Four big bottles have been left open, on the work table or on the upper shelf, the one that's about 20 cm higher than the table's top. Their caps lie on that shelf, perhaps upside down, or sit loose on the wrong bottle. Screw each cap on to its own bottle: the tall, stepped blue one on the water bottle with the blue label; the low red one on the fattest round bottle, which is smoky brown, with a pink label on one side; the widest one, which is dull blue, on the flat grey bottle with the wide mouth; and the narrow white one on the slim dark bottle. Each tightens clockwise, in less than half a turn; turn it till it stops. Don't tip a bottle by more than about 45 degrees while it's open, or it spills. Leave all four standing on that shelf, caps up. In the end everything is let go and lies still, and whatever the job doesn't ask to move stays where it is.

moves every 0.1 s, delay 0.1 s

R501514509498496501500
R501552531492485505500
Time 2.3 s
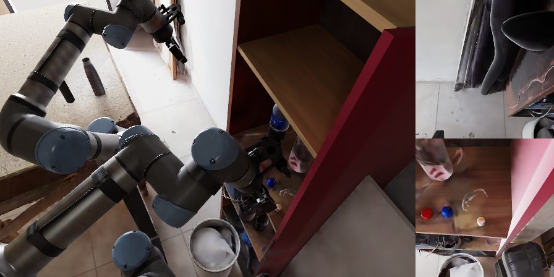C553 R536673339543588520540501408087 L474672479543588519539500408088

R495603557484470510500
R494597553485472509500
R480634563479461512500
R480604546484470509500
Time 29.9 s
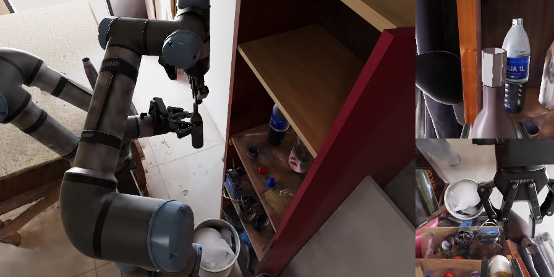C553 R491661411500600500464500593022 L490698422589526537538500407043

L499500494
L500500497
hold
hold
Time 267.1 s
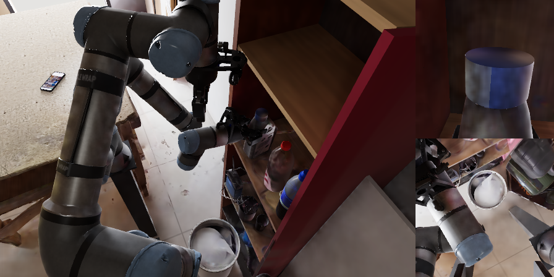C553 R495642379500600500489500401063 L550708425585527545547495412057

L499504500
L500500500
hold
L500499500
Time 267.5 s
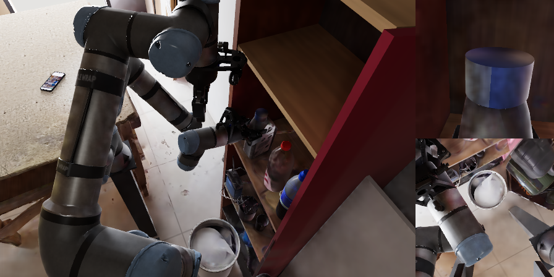C553 R495642379500600500489500401063 L550709425586526545547495412057

L500498499
L500497499
L500497499
L500498499
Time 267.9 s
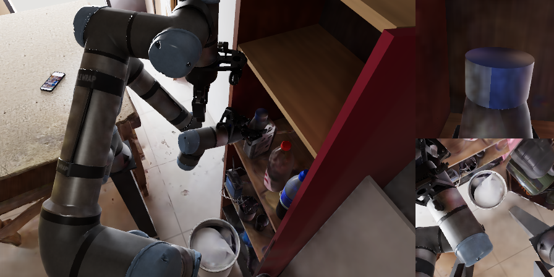C553 R495642379500600500489500401063 L550708425585527545547495412057

L500498499
L500498499
L500498499500500499531
L500498500500500499531
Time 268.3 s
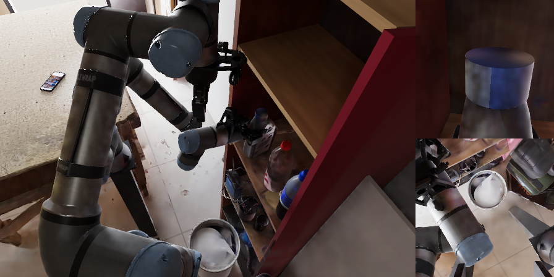C553 R495642379500600500489500401063 L550708425585527545547495412057

L500499500500500499531
L500499500500500499531
L492494496500500500523
L485489493500500500507
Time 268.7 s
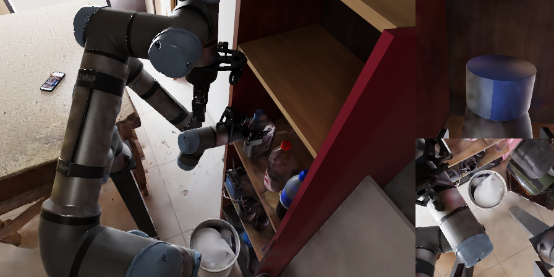C553 R495642379500600500489500401063 L550707425586526545547495412087

L469475485
L454463479
L441453481
L432447485
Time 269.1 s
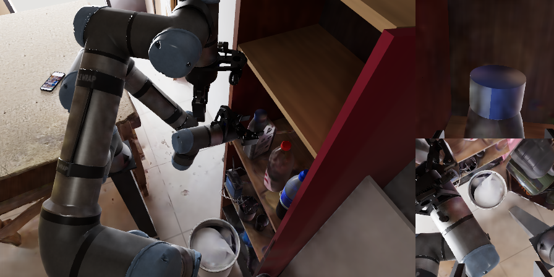C553 R495642379500600500489500401063 L542700421586526545547495412088

L426443494
L442457498
L440457504
L438456507
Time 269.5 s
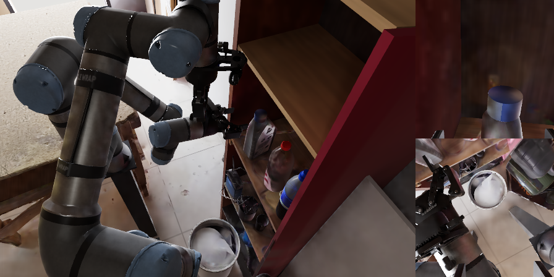C553 R495642379500600500489500401063 L526687419586526545547495412088

L431451509
L426447510
L442459508
L441459508
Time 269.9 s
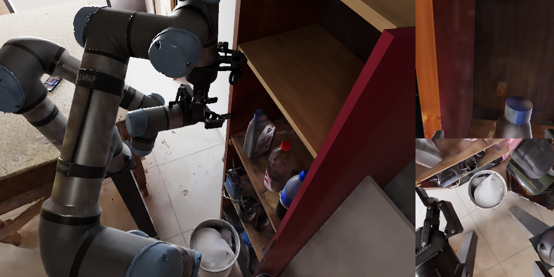C553 R495642379500600500489500401063 L510675421586525545547495412088

L450466507
L455469507
L467478505
L479487503
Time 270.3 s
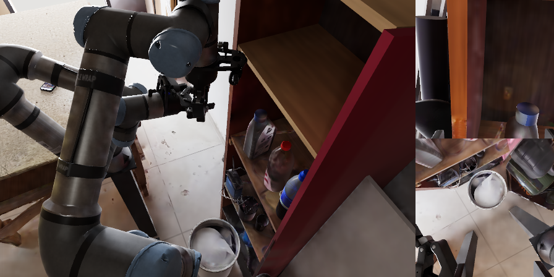C553 R495642379500600500489500401063 L498666423586525545547495412088

L488494502
L494498501
L497500501
hold
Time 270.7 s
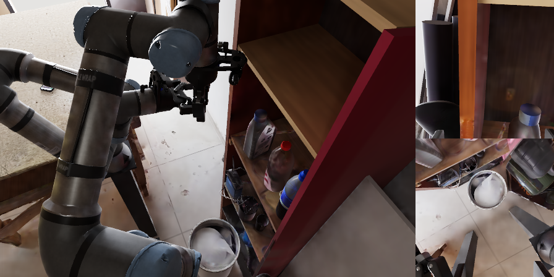C553 R495642379500600500489500401063 L496664423586525545547495412088

hold
hold
hold
hold
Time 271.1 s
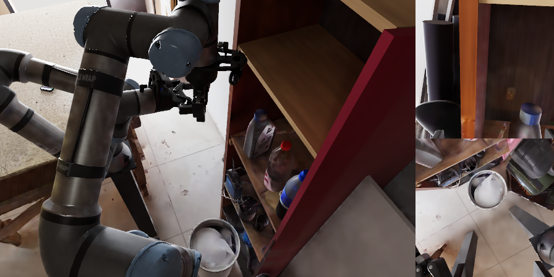C553 R495642379500600500489500401063 L495665423586526545547495412088

hold
hold
hold
hold
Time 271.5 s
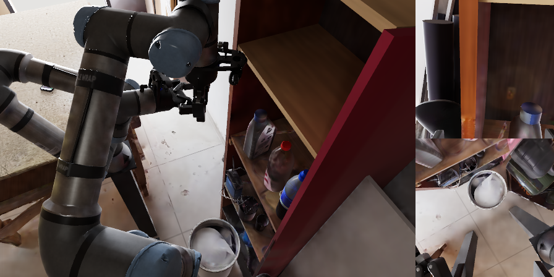C553 R495642379500600500489500401063 L496665423586526545547495412088

hold
hold
hold
hold
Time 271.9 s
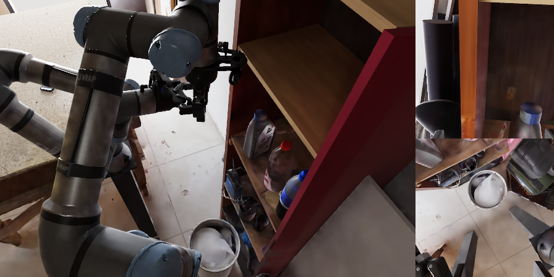C553 R495642379500600500489500401063 L496665423586526545547495412088

hold
hold
hold
hold
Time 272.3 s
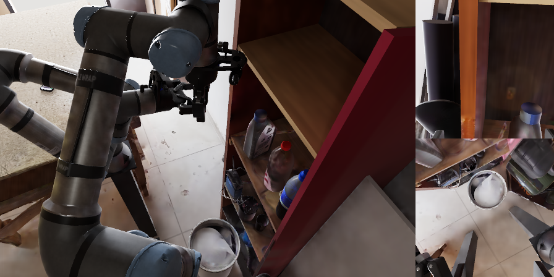C553 R495642379500600500489500401063 L496665423586526545547495412088

done
